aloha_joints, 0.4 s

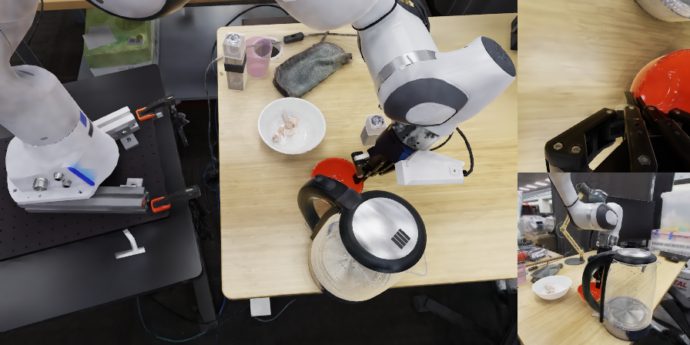R joints -25 46 8 -94 -12 120 -95, 557 -200 44, -33 1 -95, -94 10 32, 4. Camera 260 -447 709, 13 43 -89, 96 -28 0
[-0.437, 0.810, 0.147, -1.649, -0.214, 2.102, -1.665, 0.04]

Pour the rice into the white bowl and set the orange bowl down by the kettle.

[-0.450, 0.805, 0.160, -1.674, -0.192, 2.130, -1.664, 0.45]
